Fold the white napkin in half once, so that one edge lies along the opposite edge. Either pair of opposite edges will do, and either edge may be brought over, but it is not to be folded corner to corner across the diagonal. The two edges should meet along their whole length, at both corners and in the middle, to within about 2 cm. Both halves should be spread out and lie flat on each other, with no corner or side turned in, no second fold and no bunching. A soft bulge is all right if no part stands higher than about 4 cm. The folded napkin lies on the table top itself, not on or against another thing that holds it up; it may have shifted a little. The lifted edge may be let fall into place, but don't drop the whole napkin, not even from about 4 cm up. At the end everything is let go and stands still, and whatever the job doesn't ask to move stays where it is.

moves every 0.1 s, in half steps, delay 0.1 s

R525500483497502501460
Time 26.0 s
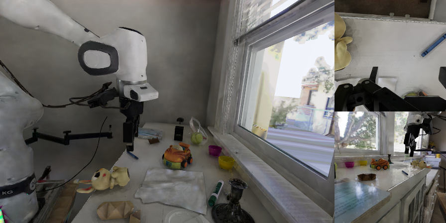C509 R475548387503598520498481598088e361448361

R549500465494506501460
R570500453492508502460
R587502438487508501460
R596504432486508503466
R593504432486508503476
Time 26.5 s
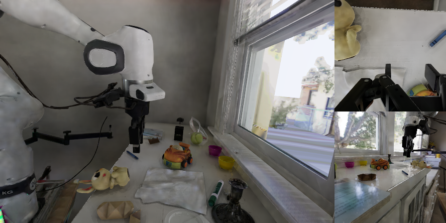C509 R483547381504599516502484599045e368446362

R592504427485508504486
R591504421485508504500
R584502421486508503500
R583502418486508503500
R579500418486506503500
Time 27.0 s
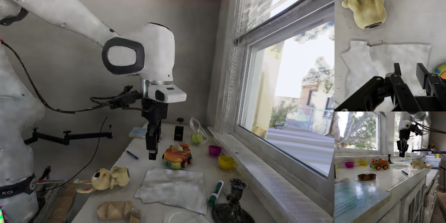C509 R497548369503600510508490599030e382444365

R576500421486506503500
R560500439489504502500
R551500448491502503500
R544498452491502503500
R540496454491502503500
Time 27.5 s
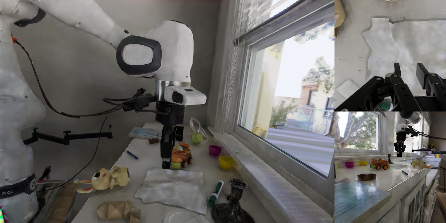C509 R506549359502600504512495599030e392444366

R535496458493502503500
R530496462493500503500
R525496466493500503500
R523494469493500503500
R520494470495500504500
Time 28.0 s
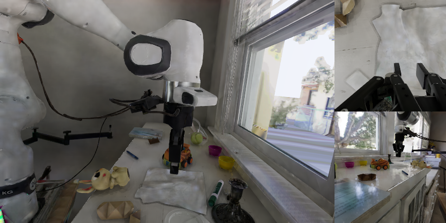C509 R510549354502600502513498599030e397444366

R519494472495500504500
R516494472495500504500
R513494477
R510494481
R508494484
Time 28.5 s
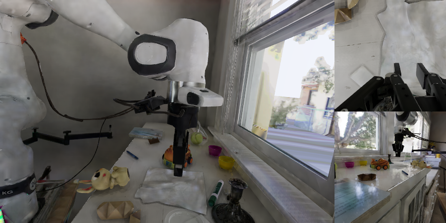C509 R512549352502600501515499599030e399445367

R506494484
R504494486
R504494486
R503494488
R503496492
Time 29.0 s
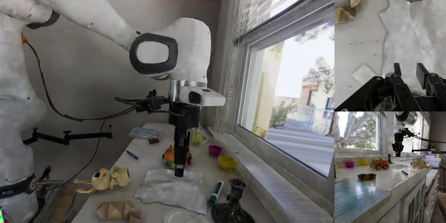C509 R513549351501600500514500599030e400445367

R502500497
hold
hold
hold
hold
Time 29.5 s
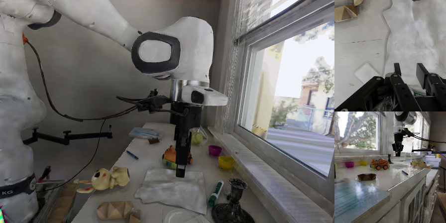C509 R513549350500600499514501599030e402445367

hold
R497520486
R494542472
R493540474
R494552472
R497554479
R498552482
R498540489
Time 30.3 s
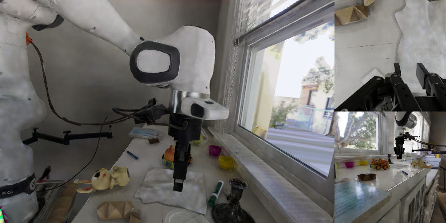C509 R512556344498600498513502599030e405446366

R501536496502502494500
R502532501502502494500
R502532504503502495500
R499530504503502495500
R501530506503502495500
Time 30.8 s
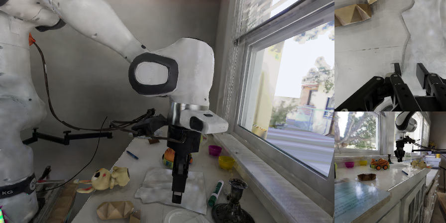C509 R512562343498600498513503599030e407446366

R501528506504502493500
R501528506504502493500
R501524506504502493500
R500518507504504493500
R502512508504504493500
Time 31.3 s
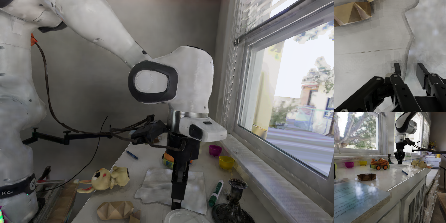C509 R512565342498600497513503599030e409447366

R502508508504504493500
R502508508506504494500
R502508508506504494500
R500506507505502496500
R499504504
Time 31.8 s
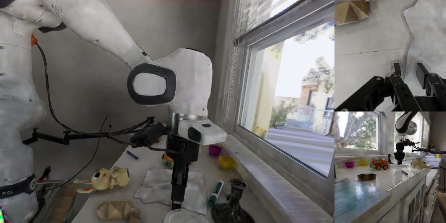C509 R512566343500600499514501599030e409447366

R499500504
hold
hold
hold
hold
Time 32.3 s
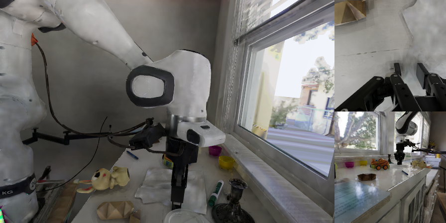C509 R512566343501600499514500599030e409447366

hold
hold
hold
hold
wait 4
R497500501500500500470
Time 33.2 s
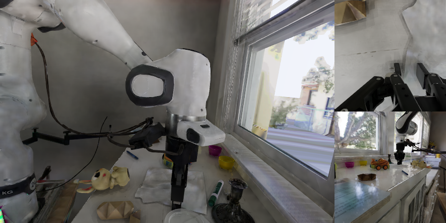C509 R512566344501600500514500599030e408447366

R499500502500500500470
R499500502500500500474
R500500500500500500484
R500500500500500500491
R500500500500500500491
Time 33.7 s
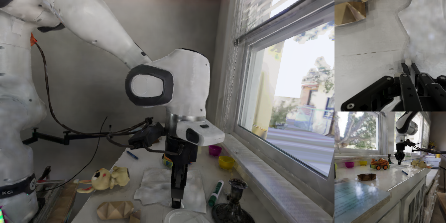C509 R512566344501600500514500599009e408446366

R500500500500500500491
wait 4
R501470503
R501440503
R501412513
R502394518
R505394529
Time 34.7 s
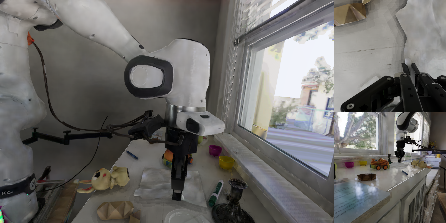C509 R512557345502600501513498599009e404446366

R506404538
R509424544493504503492
R510442547492504504492
R510462550492506504492
R512476551492506504492
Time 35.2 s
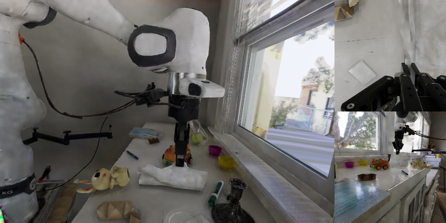C509 R513543356503600503512497599009e398444367

R512492551492506504492
R512502551492506504492
R512516551492506504492
R513526552492506504492
R513542552492506504492
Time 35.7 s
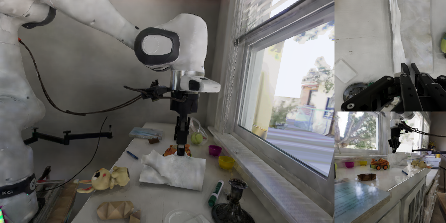C509 R514543367502600503512497599009e398444368

R516554552492506504492
R519562544492506502492
R520562535493506500492
R518554527494506498492
R517546518496506499492
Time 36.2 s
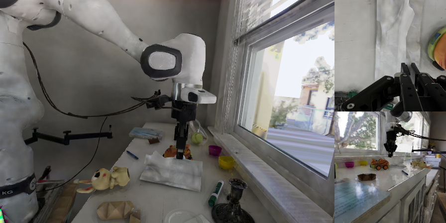C509 R515552377501600501512499599009e402445370

R514538512496506499492
R513534509496506499492
R513530509496506499492
R513528509496506499492
R513528509496506499492
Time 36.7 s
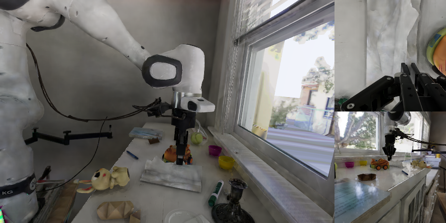C509 R515556379500600501512499599009e405446371

R513528509496506499492
R513526506
R512520503
R512514501
R512510501
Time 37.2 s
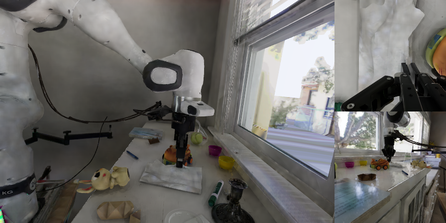C509 R515559380500600500512500599009e406446372

R512510501
R510510499
R508508498
R507504497
R505498496
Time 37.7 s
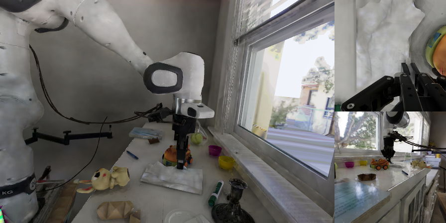C509 R516561380501600500515500599009e407446372

R505496496
R504494498
R503496499
hold
hold
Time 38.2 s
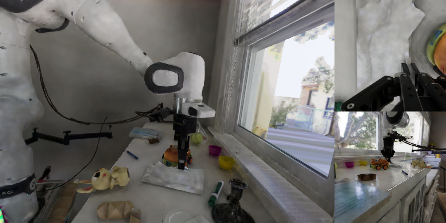C509 R517560380501600499515501599009e408446372

hold
hold
hold
hold
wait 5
R498496499502498501516
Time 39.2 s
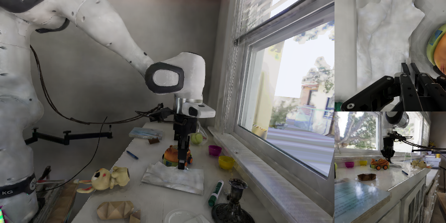C509 R517560380501600499515501599009e408446372

R498494499500498500516
R498448492501498498515
R497404486501498498506
R496364481
R493340474
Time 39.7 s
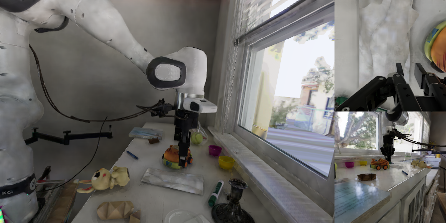C509 R518552380500600498515502599025e405446371

R490334472
R489338469
R491390477
R494440484
R498484489
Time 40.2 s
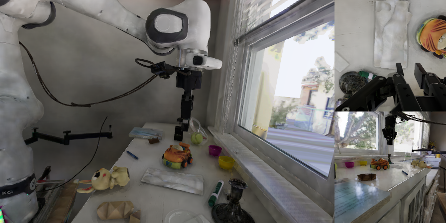C509 R516525376502600499516501599025e398444369

R498504492
R500506493
R500506493
R500504493
R501502496
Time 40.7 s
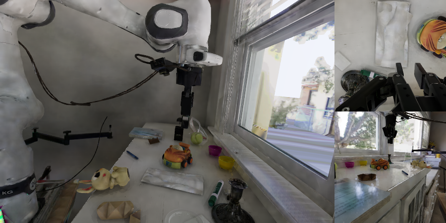C509 R516525375501600499515501599025e397444369

hold
hold
hold
hold
hold
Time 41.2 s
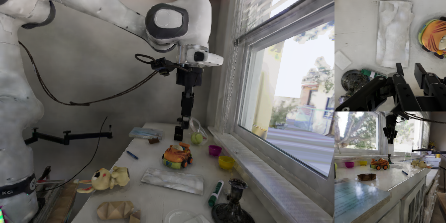C509 R516525375501600499514501599025e397444369

hold
hold
hold
hold
hold
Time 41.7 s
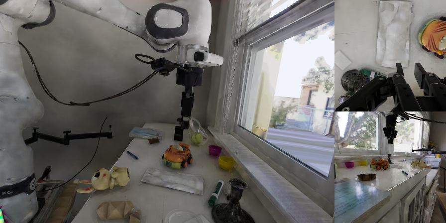C509 R516525375501600499514501599025e397444369

hold
hold
hold
hold
hold
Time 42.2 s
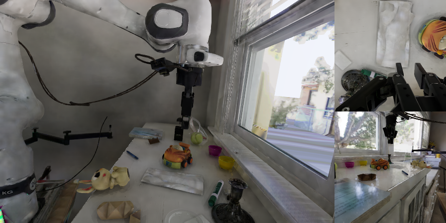C509 R516525375501600499514501599025e397444369

hold
hold
hold
hold
hold
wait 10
done
